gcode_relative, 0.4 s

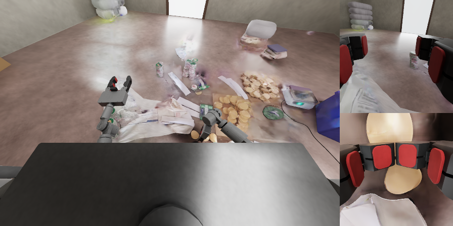R 437 -319 4, -3 -5 -100, -90 43 0, 1. L 812 412 418, 100 0 -6, 0 -100 0, 106. Base. Camera 136 1 968, 51 0 -86, 0 -100 0

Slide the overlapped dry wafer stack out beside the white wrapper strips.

T1 G91 G1 X1.3 Y-0.6 Z3.9 A-0.2 B-0.2 C-0.1 S0.0
